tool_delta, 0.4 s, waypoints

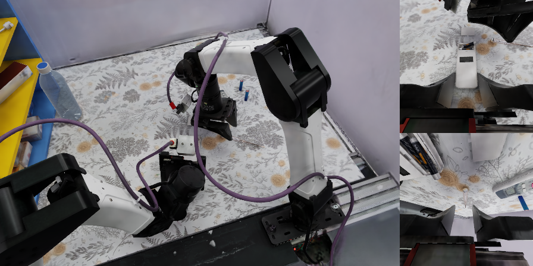R 81 656 470, 20 98 -8, 34 1 94, 46. L -40 680 369, 11 37 92, 99 0 -11, 55. Camera 702, 0 82 57, 100 0 0

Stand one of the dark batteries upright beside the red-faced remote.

R525483469500539491473 L500501500499499501485
